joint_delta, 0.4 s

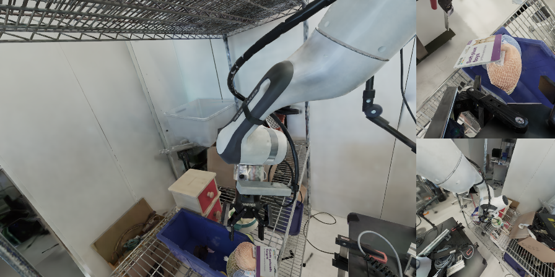R joints -3 30 -2 -112 41 123 5, 574 62 140, -11 55 -83, 64 68 36, 88. Camera 358 331 612, 65 -66 -36, -75 -61 -23

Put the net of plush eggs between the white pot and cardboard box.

R506518512490511531493500
